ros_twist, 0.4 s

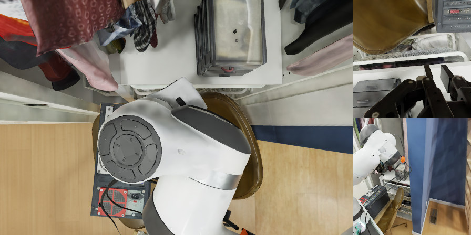R 407 308 128, 20 -7 -98, -23 97 -12, 21. Camera 372 317 731, 5 -7 -100, 37 -93 8

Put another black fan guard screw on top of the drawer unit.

twist: {linear: {x: -0.090, y: 0.036, z: -0.061}, angular: {x: 0.02, y: 0.08, z: 0.02}}
gripper: {position: 0.020}
